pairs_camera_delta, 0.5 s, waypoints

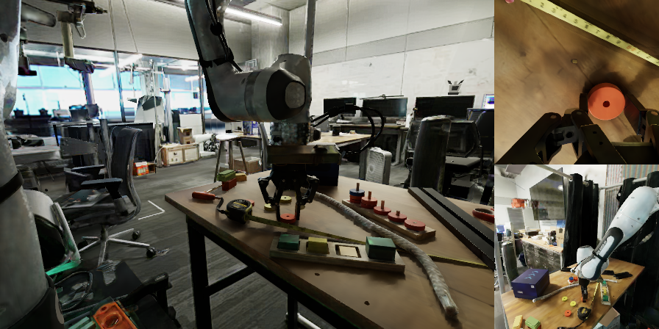R 95 118 605, 2 98 21, -100 2 0, 36. Camera 259, -2 -98 -21

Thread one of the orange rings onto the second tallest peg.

position x=+11 y=-51 z=-10 rotation rx=+0.0 ry=-3.1 rz=-1.7 grip=-36
